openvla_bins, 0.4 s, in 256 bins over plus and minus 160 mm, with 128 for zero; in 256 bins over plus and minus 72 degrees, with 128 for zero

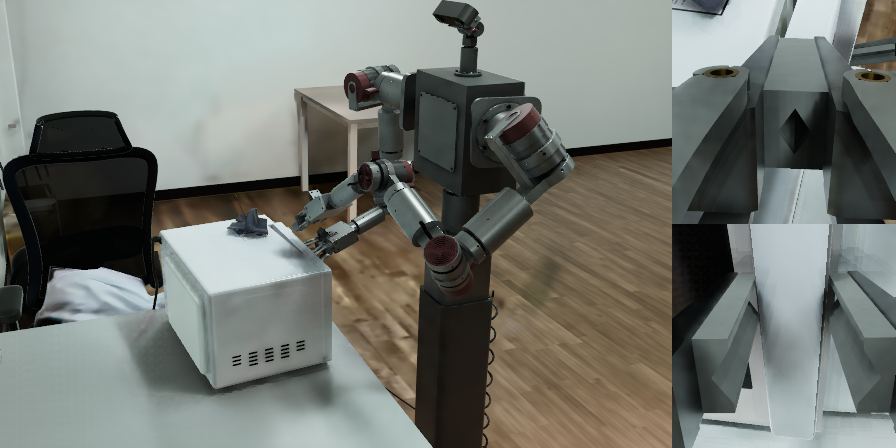R -123 110 2144, -82 45 -36, -51 -29 81, 28. L -93 5 1954, -47 31 83, 82 -20 54, 0. Camera 977, 0 -94 -34

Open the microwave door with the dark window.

146 126 133 128 130 129 0 128 128 128 128 128 128 0
